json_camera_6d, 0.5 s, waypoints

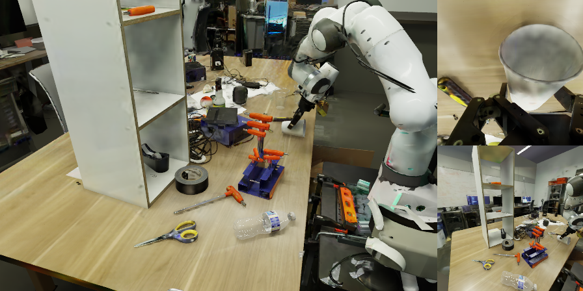R 363 -103 1538, -39 71 59, -39 45 -80, 68. Camera 726, 0 -87 -50
{"arm": {"position": [0.363, -0.103, 1.538], "rotation": [0.835, 0.541, -0.105, -0.391, 0.448, -0.804], "gripper": 0.068}}

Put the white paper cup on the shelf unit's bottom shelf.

{"arm": {"position": [0.279, -0.200, 1.445], "rotation": [0.648, 0.610, -0.457, -0.641, 0.113, -0.759], "gripper": 0.068}}
